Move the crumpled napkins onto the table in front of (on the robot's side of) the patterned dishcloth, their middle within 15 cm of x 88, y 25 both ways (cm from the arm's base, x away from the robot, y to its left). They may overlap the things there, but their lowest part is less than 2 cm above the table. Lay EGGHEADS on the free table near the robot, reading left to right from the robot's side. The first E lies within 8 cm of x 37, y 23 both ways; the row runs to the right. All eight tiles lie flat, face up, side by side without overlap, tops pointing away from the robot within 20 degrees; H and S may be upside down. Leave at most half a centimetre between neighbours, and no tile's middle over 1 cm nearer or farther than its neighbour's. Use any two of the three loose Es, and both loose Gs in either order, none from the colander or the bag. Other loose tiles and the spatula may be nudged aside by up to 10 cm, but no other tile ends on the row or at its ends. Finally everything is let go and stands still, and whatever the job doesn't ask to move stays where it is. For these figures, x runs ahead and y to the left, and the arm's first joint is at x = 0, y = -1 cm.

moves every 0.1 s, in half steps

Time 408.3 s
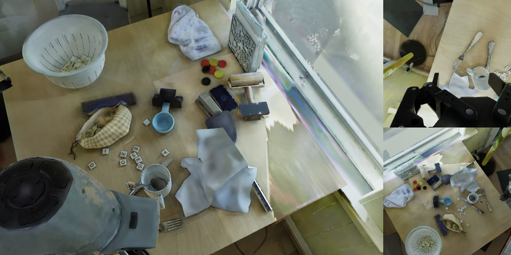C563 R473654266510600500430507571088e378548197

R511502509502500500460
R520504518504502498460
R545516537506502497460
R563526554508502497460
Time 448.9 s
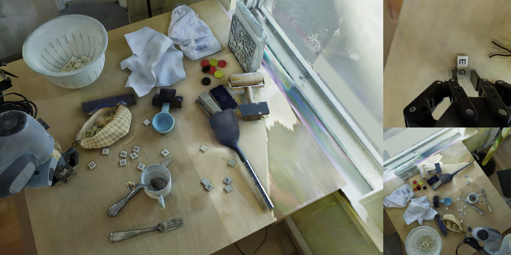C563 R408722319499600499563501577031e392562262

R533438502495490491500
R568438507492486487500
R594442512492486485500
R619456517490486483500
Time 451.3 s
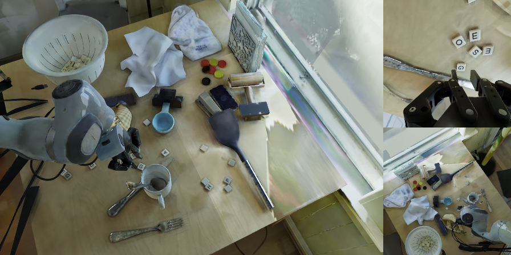C563 R461716328529595488537501593031e397570271

hold
hold
hold
hold
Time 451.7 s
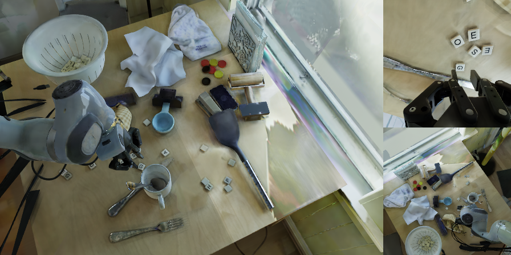C563 R461717328530595488537500593031e396570272

R498498498
R496498499
R496498499
R496498499
R496498499
R496498499
R502510498
R506520497
R510528497
R512532496
R512534498
R512534502
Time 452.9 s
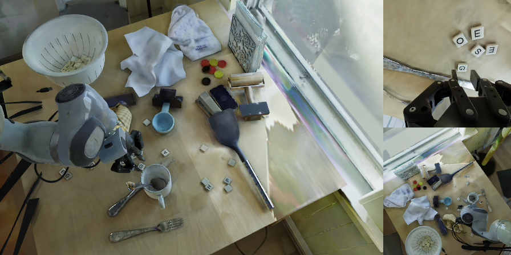C563 R462719327530595487538500593031e397571273

R511532505
R511530507
R509528507
R507524507
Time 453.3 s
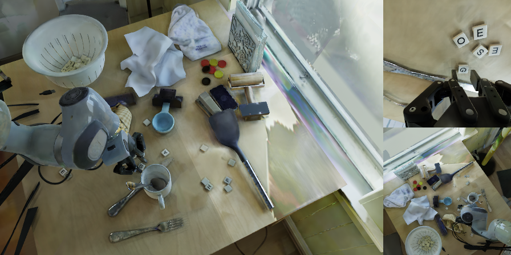C563 R464721327530595487538500593031e398573274

R505518507
R503516508
R501512508
R501512506
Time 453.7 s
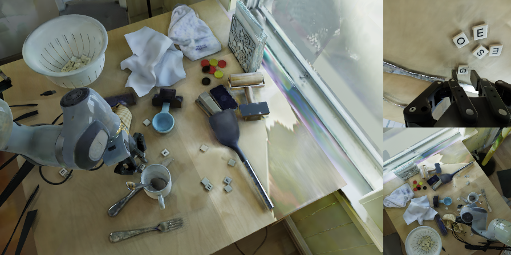C563 R464722327530595487537500593031e398574275

R501512506
R502512504
R502510504
R500506502
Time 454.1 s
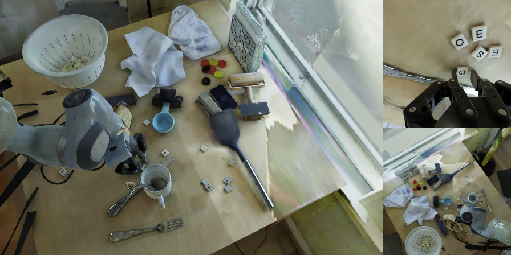C563 R464724327529595488538500593031e399575276

hold
hold
hold
hold
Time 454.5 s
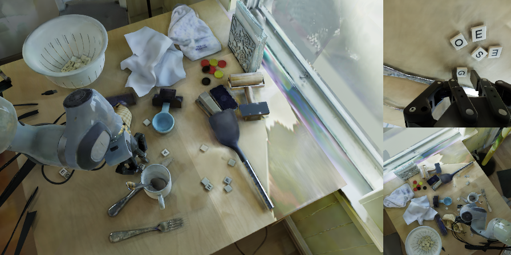C563 R464724328529595488537500593031e399575276

R498500500500500500475
R498500500500500500475
R498500498500500500479
R498496496500500500489
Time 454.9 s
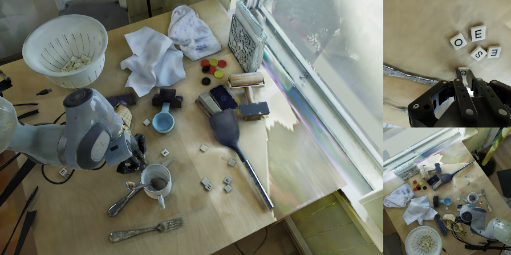C563 R464724328529595488537500593017e399575276

R498496496500500500489
R498496496500500500489
R498496496
R498496496
R498496496
R498496496
R498484498
R498474498
R498456498
R499440496
R468432484498506500490
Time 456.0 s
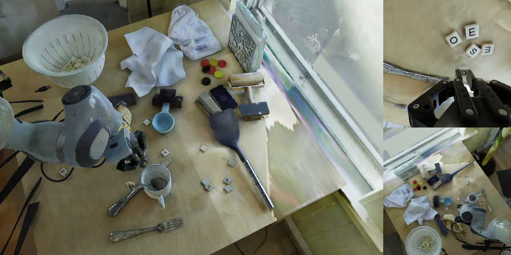C563 R465720329529595490537499593017e398573274

R436432470496510502490
R400446460496514502490
R379460453496518501490
R372474448498520500490
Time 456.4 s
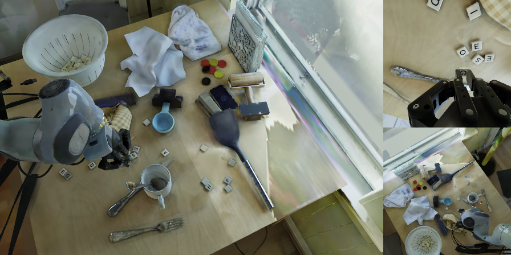C563 R451714327527595488542499591017e392567268

R374482448498522498490
R380486447498522498490
R384488448498522498490
R393490451498520498490
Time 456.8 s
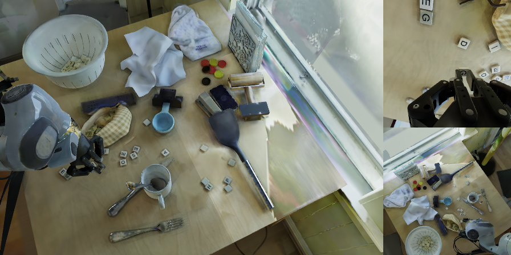C563 R432715321526596485549500587017e384563264

R399492453498520496490
R414494459498522496490
R427496465498522498490
R444502473498522498490
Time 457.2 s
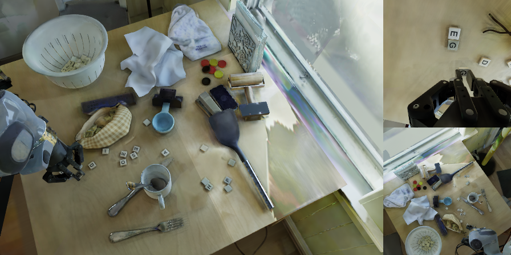C563 R418717317526595483556500583017e379562261

R457508477498524500490
R471512482498520500490
R482516488498516498490
R493518491498512498490
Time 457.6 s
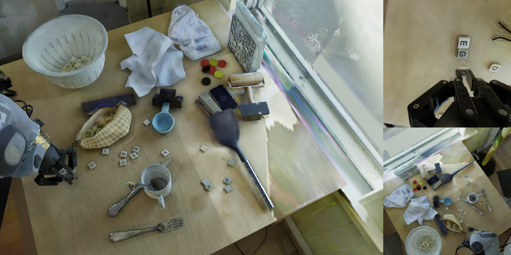C563 R413719315523595481561501579017e378562261

R498520496498508498490
R500520500500508498490
R501518504500506498490
R501514510502506498490
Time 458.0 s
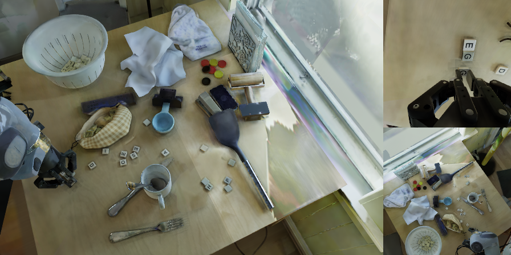C563 R412721313523595480562502578017e377563263

R500512514502506498490
R500508516502506498490
R500508516502506498490
R500506514502506498490
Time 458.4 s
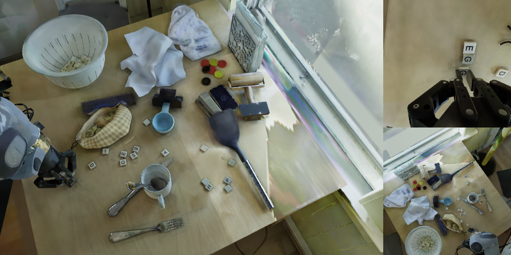C563 R412722314523595480562501578017e377564263

R500506512502506498490
R502504512502506498490
R504504512502506498490
R504504512502506498490
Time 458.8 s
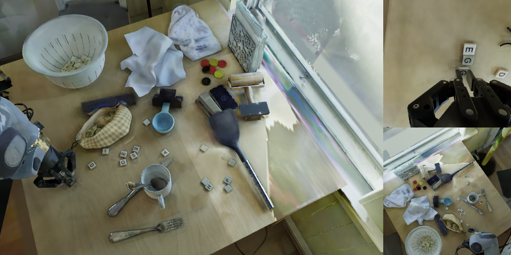C563 R411722314523595480562501578017e376564264

R503504510502506498490
R503504508
R503502506
hold
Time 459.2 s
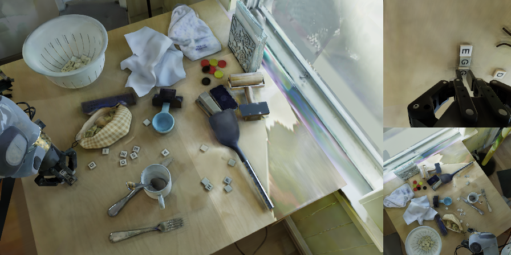C563 R412722315523595480564500577017e376565264

hold
hold
hold
hold
R500498498498498498514
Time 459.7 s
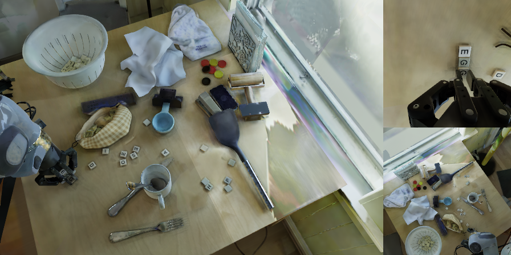C563 R412723316523595480564500577017e376565265

R500498498498498498510
R500498498498498498510
hold
hold
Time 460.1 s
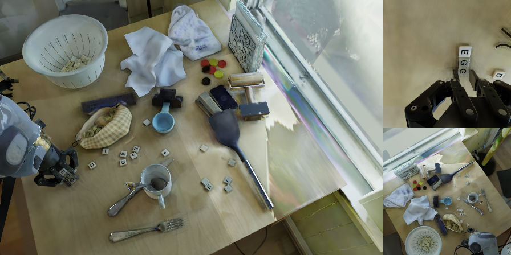C563 R412723316524595480564500577026e376565265

hold
hold
hold
hold
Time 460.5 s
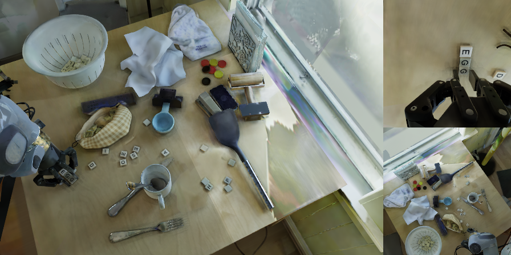C563 R412722315524595480563501577026e376565264

hold
R504486499
R504472499
R518458514502490502500
R528446527505478505500
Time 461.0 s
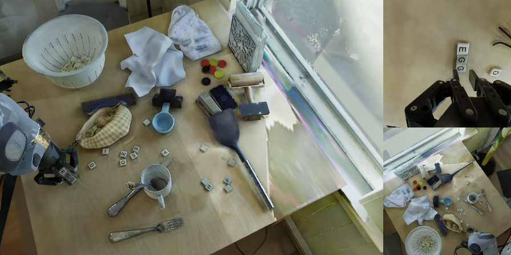C563 R413721316526594480563500578026e376565264

R558446545506462511500
R586448557506450513500
R622458571506444515500
R647464580508440517500
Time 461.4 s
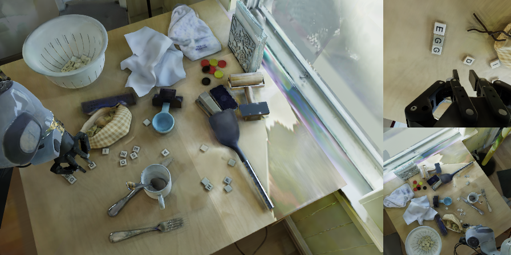C563 R424714324526596486546501589026e382562263

R659474578506438517500
R665480575506436517500
R666488567506436515500
R667496561506436515500
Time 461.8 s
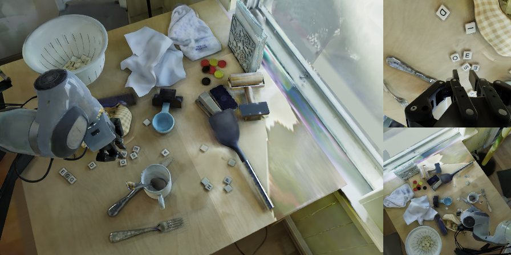C563 R450709333522597494517502598026e398563264

R667504547504438516500
R670510536504438516500
R669512514502438516500
R669514496500438516500
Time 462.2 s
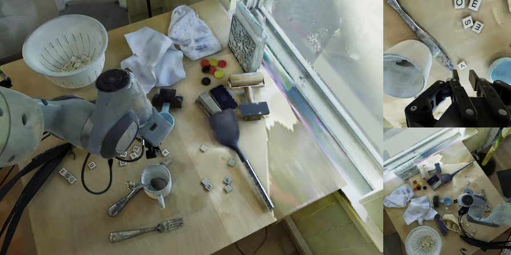C563 R481708336516599501483502598026e417569264

R661516469498438518500
R653518448498438518500
R626522429500438518500
R604526418500438516500
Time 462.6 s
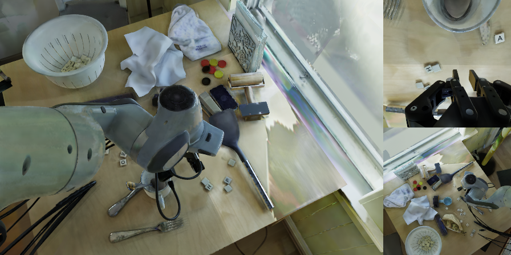C563 R503709327510599501457504590026e431573260

R570528420500438516500
R545530428498438516500
R523530447500446514500
R511530462499452510500
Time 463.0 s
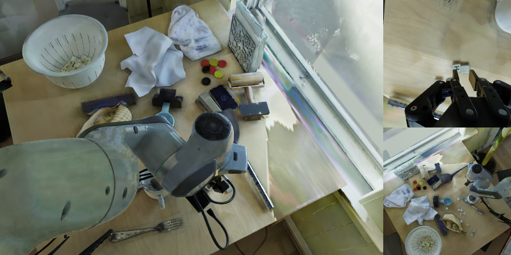C563 R513713312503600499433503574026e440575253

R504526481501466506500
R499524494502478504500
R498516502502486504500
R499510506502490502500
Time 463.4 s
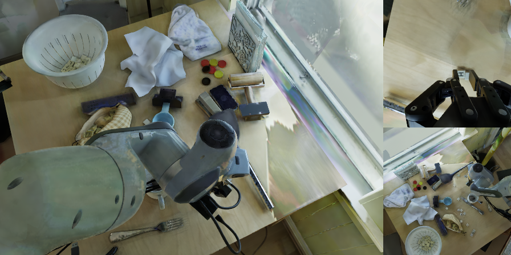C563 R514716309501600498425502566026e442577252

R501506506504494501500
R503504506504494501500
R502504504504496501500
R502504504
